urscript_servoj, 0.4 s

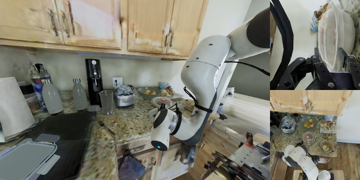R joints 38 46 17 -116 -91 75 72, 500 221 79, 72 -69 4, 2 -3 -100, 41. Camera 83 654 392, 87 -38 -31, -38 -92 4
servoj([0.6562, 0.8070, 0.2962, -2.0241, -1.5939, 1.3164, 1.2560])
rq_move(136)

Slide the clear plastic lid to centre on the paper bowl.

servoj([0.6540, 0.8055, 0.2938, -2.0257, -1.5975, 1.3193, 1.2578])
rq_move(134)
